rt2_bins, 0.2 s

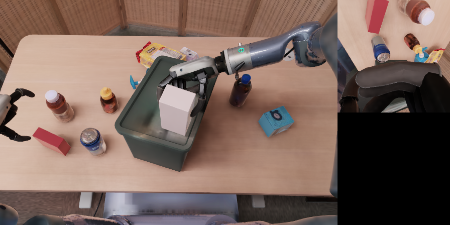R 289 -17 356, -95 29 -14, 30 96 -1, 62, tips -31 85 121, -46 139 133, -46 75 91, -54 66 71, -70 67 55. L 304 376 266, 32 -46 -83, 94 1 35, 100, tips -2 66 138, 8 157 138, 18 75 88, 38 80 89, 57 85 83. Camera -1 -4 860, 48 1 -87, 3 -100 0

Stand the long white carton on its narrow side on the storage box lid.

0 129 133 126 128 129 128 210 128 128 128 128 128 128 128 128 128 128 128 128 128 128 128 128 128 128 128 128 128 0 128 128 128 128 128 128 128 128 128 128 128 128 128 128 128
